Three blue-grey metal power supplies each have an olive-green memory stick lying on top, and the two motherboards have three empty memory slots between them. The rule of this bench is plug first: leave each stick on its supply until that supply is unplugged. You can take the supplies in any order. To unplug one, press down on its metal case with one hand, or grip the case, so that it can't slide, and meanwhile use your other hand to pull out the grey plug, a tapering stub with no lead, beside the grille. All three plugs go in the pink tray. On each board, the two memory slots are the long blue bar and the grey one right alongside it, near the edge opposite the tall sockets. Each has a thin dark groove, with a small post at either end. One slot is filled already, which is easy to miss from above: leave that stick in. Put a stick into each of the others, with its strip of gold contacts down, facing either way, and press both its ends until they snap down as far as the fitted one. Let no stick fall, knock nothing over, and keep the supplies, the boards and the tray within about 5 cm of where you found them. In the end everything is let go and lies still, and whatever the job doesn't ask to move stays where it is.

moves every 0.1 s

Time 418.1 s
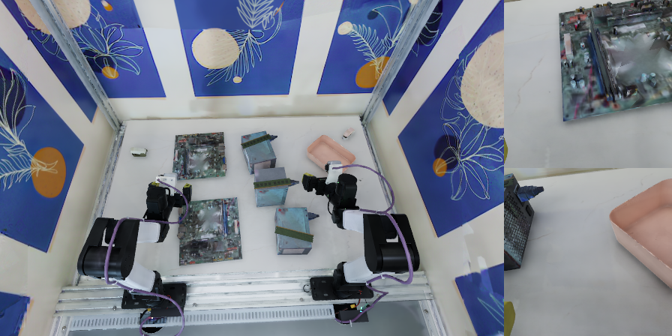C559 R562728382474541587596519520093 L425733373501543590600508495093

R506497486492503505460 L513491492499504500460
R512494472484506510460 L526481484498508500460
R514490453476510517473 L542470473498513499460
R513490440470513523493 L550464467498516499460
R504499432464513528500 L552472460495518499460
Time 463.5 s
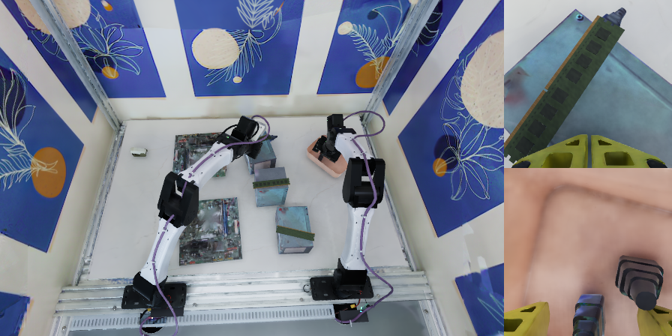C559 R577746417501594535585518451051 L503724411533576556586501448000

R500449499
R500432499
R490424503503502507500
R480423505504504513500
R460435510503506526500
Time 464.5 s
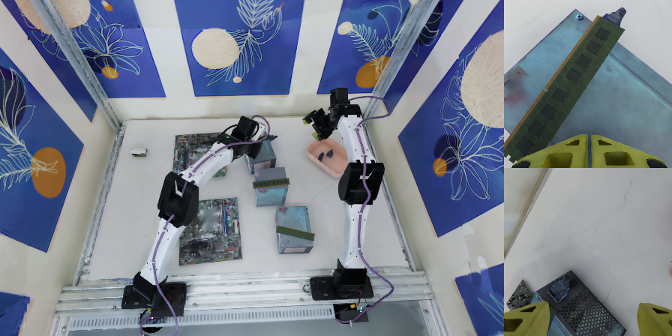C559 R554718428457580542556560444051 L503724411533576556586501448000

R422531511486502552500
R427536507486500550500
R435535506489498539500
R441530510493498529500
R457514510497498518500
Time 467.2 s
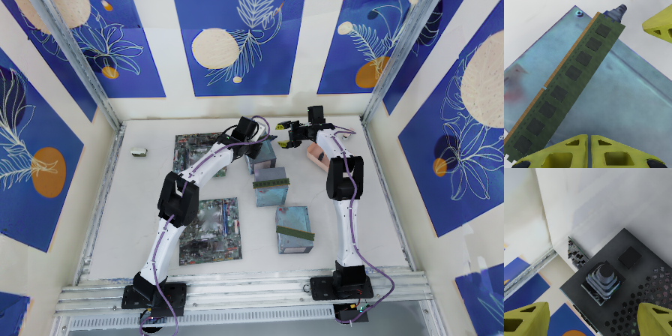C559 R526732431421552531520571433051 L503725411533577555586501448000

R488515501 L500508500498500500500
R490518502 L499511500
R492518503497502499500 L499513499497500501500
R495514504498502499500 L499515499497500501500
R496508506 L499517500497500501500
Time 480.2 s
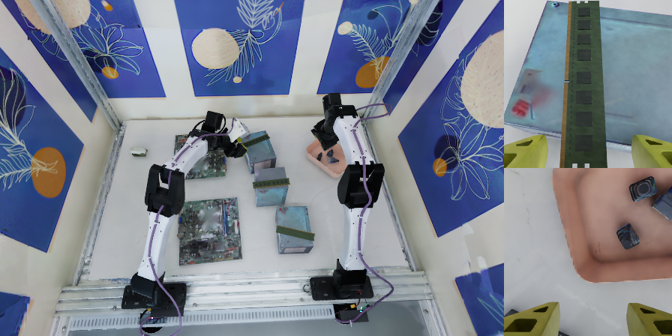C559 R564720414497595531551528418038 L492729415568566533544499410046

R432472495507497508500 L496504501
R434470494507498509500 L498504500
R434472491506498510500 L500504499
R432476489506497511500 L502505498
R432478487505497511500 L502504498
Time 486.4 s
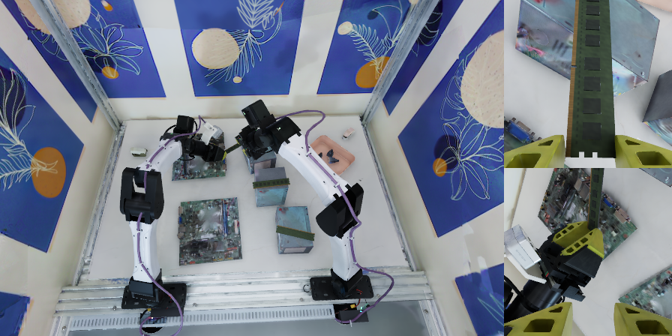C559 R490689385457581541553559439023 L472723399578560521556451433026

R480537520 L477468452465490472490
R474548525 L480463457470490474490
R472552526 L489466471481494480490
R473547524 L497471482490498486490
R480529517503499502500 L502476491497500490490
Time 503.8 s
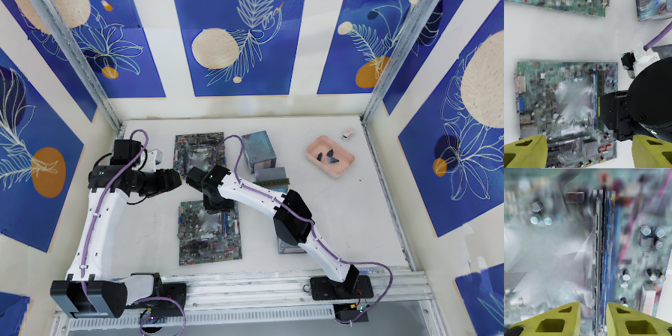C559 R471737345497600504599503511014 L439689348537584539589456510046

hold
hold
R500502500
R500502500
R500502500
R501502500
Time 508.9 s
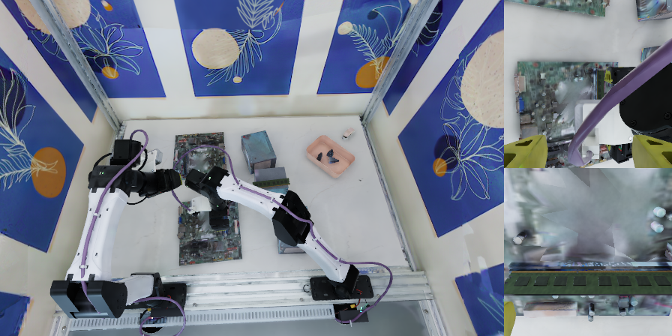C559 R471738344499600502488498599092 L439689348537584539589456510046

R500509500498500500500
R499511499498500499500
R499512499
R499515499498500498500
R499516499498500498500
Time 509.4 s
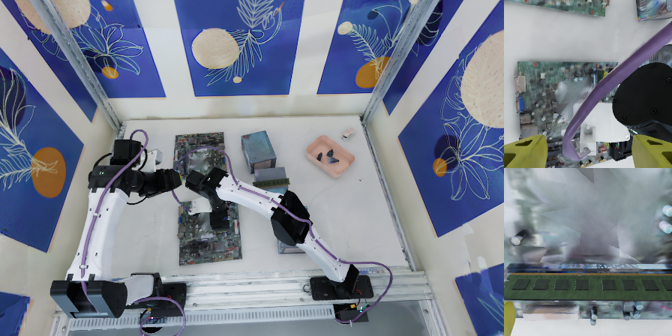C559 R472740343502600501488499599092 L439689348537584539589456510046

R502523497496500496500
R505527496495500495500
R518555474483501488500
R531582452471502481500
R542597440464503476500
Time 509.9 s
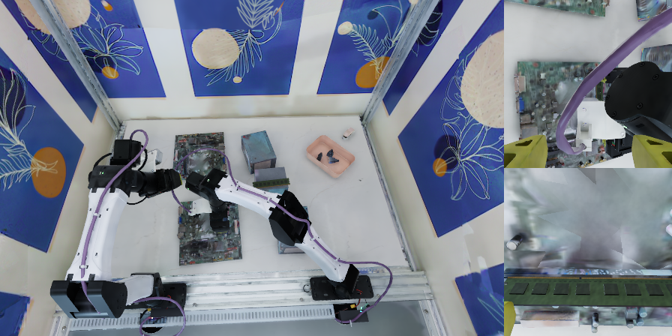C559 R472742343503600500488500599092 L439689348537584539589456510046

R552609429458504472500
R500500500500500500500
R500500500500500500500
R498500500
hold
R499497501499500500500
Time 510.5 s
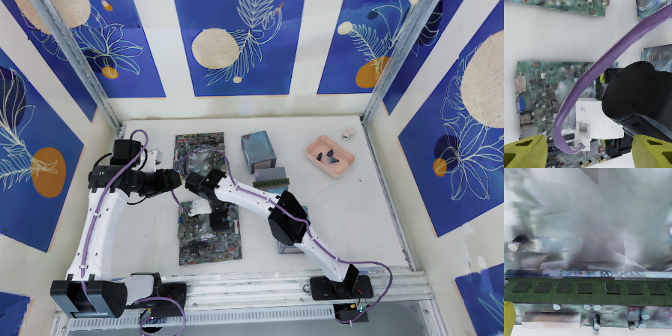C559 R472742343503600500488501599092 L439689348537584539589456510046

R498493501500500501500
R497488501501500502500
R496483502501500504500
R496485502501500504500
R497485502501500503500
R496485501501500503500
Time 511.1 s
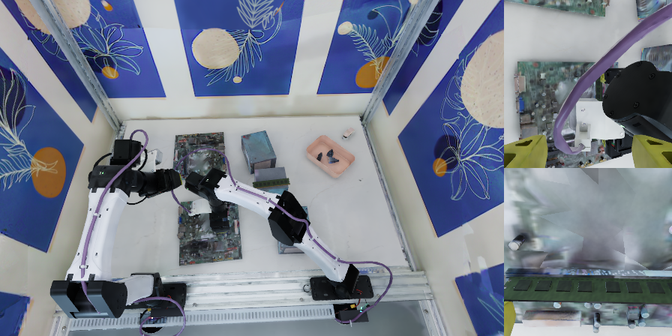C559 R472742343503600500488501599092 L439689348537584539589456510046

R496485501501500503500
R496486502501500504500
R497487502501500503500
R497488501501500503500
R497489501501500503500
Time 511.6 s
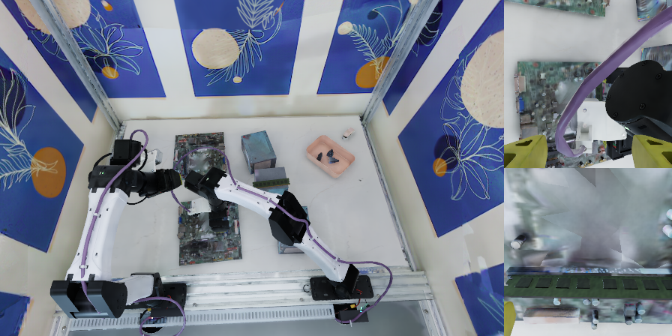C559 R472740343502600500488500599092 L439689348537584539589456510046

R498491500
R498491500
R498492500
R498492500
R498494500
R499497500
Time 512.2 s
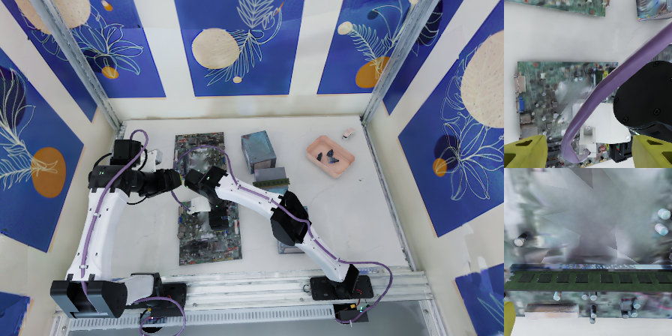C559 R471738343501600501488499599092 L439689348537584539589456510046

hold
hold
hold
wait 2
R500485500502500503460
R501468501504500506460
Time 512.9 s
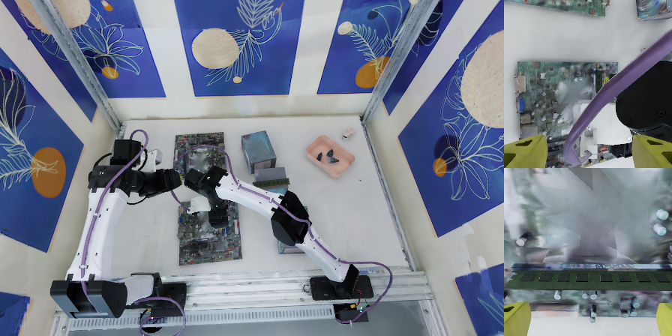C559 R471736344499600501489498599063 L439689348537584539589456510046

R517453501504500506465
R534446499503500504484
R551452496501499500492
R559461496
R563472492498498496500
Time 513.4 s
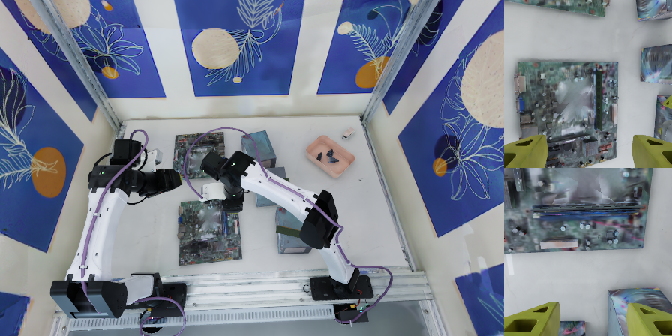C559 R485712344491599507491492599038 L439689348537584539589456510046

R563477489498497495500
R564481487498497496500
R565482486499496496500
R567486488499496496500
R568490490499496496500
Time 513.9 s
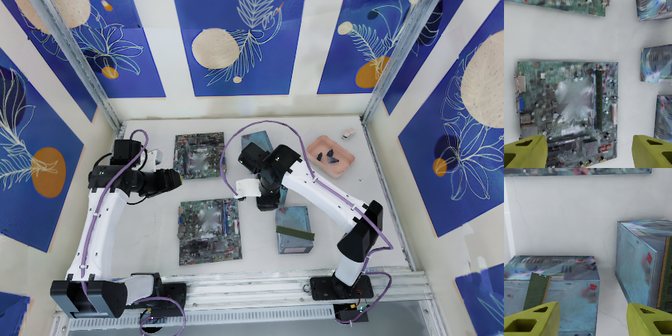C559 R512700340492599508492491599038 L439689348537584539589456510046

R564499506499496495500
R560505520499495495500
R542516541498494495500
R527524554497493495500
R510529557497492496500
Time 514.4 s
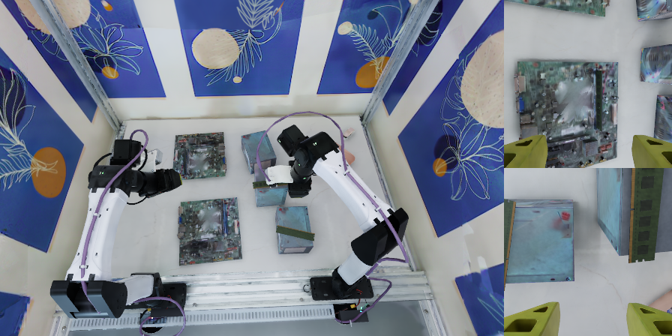C559 R532697350494599511494489599038 L439689348537584539589456510046

R500532557497492497500
R496527539498493498500
R494518525500494499500
R494513514501496500500
R494512512500497500500
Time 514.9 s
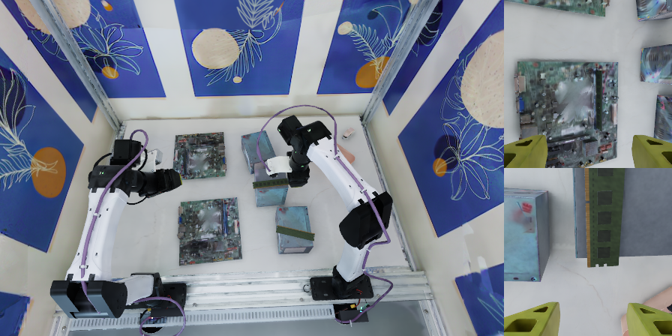C559 R534702362497600508489492599038 L439689348537584539589456510046

R494512511
R494512511
R495512510
R496510507
R498505504
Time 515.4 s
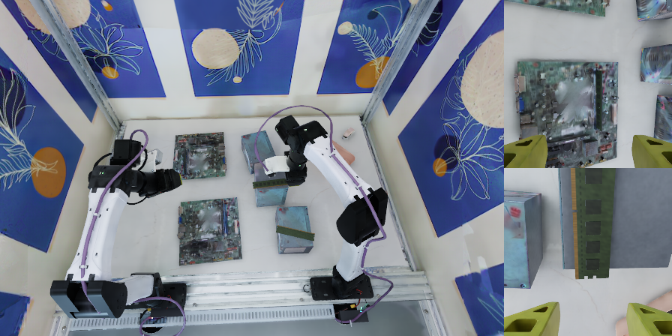C559 R532705364497600508487492599038 L439689348537584539589456510046

hold
hold
hold
hold
R497507498498501499500 L517501497496507497476
R493513497496501498500 L535503493491513493476
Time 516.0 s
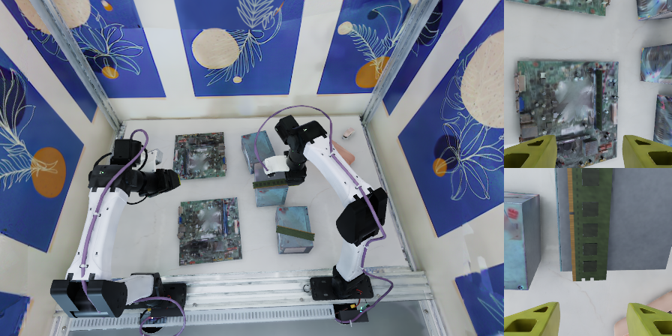C559 R532705365496600508486492599038 L439690348537584538589456511035

R493518498495501497500 L555503486485520489487
R495521499494501497500 L570503478481525486500
R496518498495501497500 L573501469478526486500
R497515498495502497500 L572500463477525486500
R497513497496502497500 L569498456475524487500
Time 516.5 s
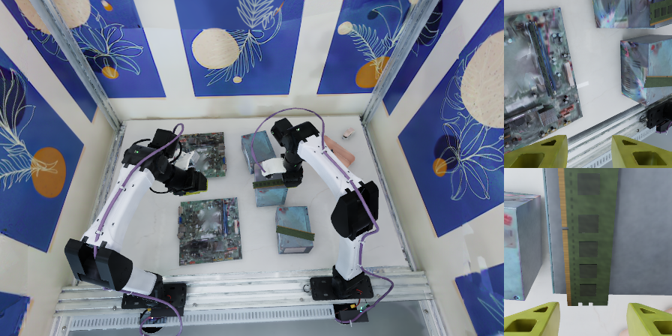C559 R531712365499600502486498599038 L462692344554584508584446495023

R497513497496502498500 L567497452473523487500
R498508496497502498500 L559495452473521489500
R498505496 L551495453474518491500
R498504495 L532494464481511494500
R498503496 L516493475487506496500
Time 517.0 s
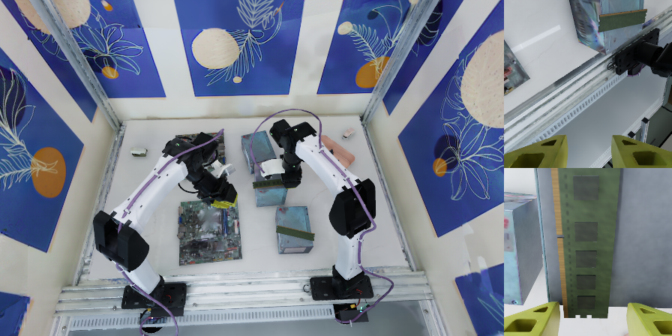C559 R531714366501600500486500599038 L485693331560574471575435489023

R498503496 L506493484491502497500
R498503496 L503494488493501498500
R498503495 L503496489493501498500
R498503496 L502497490494501499500
R499503496 L502498492495501499500
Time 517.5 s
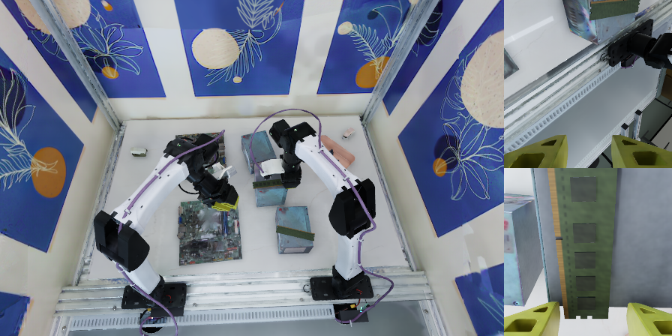C559 R531714366501600500488500599038 L486691329561572467574433491023

R499503496 L502499495496501499500
R499503496 L501500497
R499503496
R499503496
R499503496
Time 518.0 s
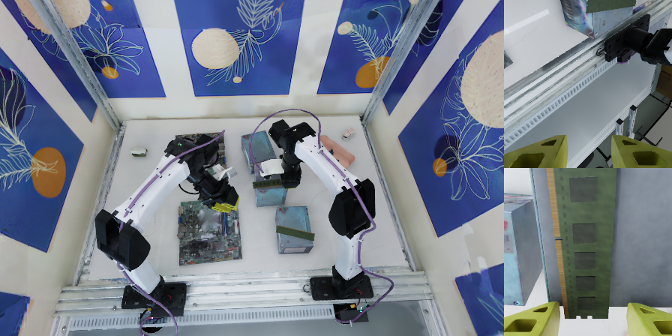C559 R531714366502600500488500599038 L486691328562570465573432493023

R499503496
R499503497
R499503496
R499503497
R499503497498499500462
R499503497498499500462
R501501499499500500475
R502501499498500500475
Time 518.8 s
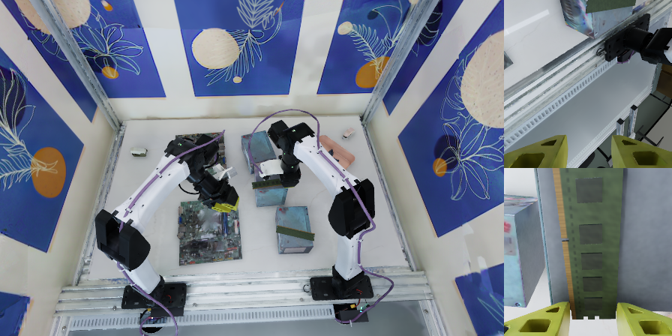C559 R530714365502600500488500599026 L486691328562570465573432493023

R502501499498500500475
R502501499
R502501499
R502501499
R502501499
R503488498503500503490
R504474496507500505490
R504460493511499507490
R505447490515499509490
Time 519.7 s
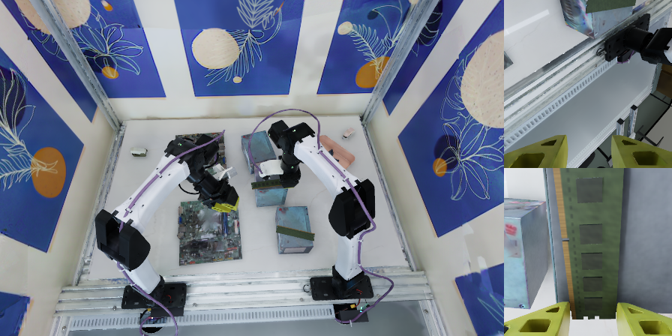C559 R530713364499600500488500599026 L486691328562570465573432493023

R505436478518493512490
R503434465519487515490
R496444453519477518490
R488455450519470521490
R477470459522465523490
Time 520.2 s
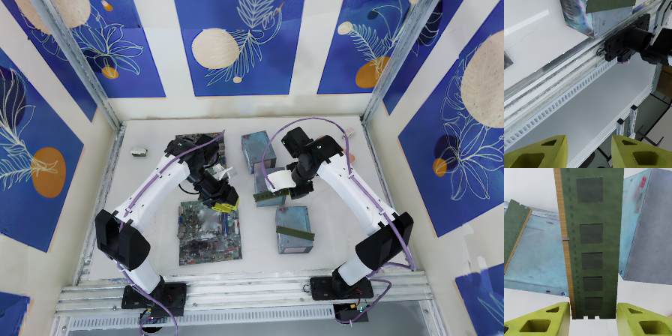C559 R529697345480598507470487594026 L486691328562570465573432493023

R467479470525463525490
R457488482528462526490
R450491491530462528490
R442495499532463530490 L505506497
R437497504533463531490 L511513494
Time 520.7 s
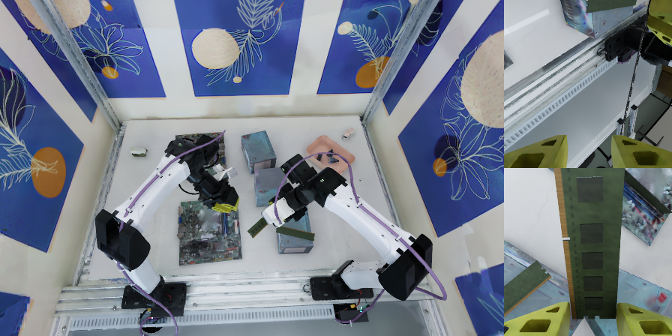C559 R516706331453588503438465570026 L487692327561570464573432493023

R439494507533468530490 L516518492
R443490510532472530490 L519517492
R459479514527482525490 L514507498504498498500
R473471517523489520490 L508499502505497498500
R483468518519495515490 L504492505506497497500
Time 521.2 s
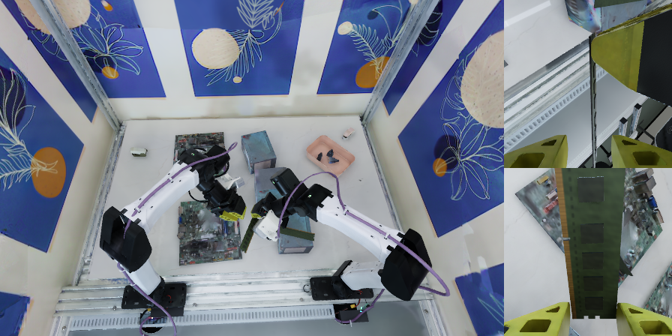C559 R502711329435576500432442545026 L491699324560570461574434494023

R489472515516497511490 L502491503505498498500
R492475513514499509490 L501492501504498498500
R493477512513499509490 L501492501504498498500
R495478511511500508490 L500493500503499499500
R497482508509500506490 L500496500
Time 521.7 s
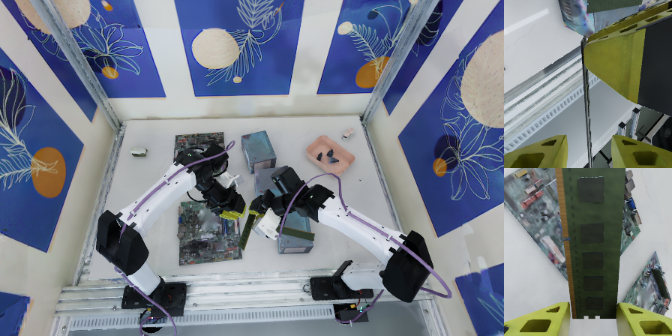C559 R500707331430572505435434538026 L492697324561571465573432493023

R498488506506501504490
R499495504503501502490
R500499503
R502502502
R502502501
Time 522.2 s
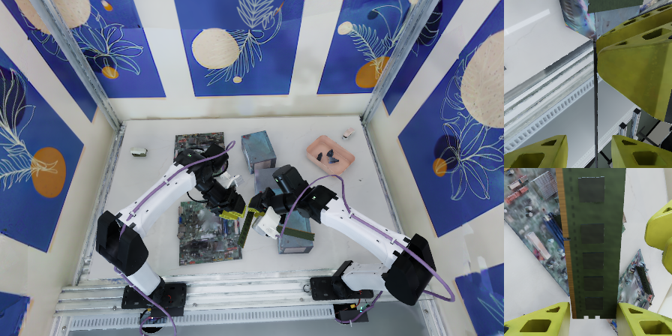C559 R499704332428569507437431535026 L491697324561571465574433493023

R501502500
hold
hold
hold
hold
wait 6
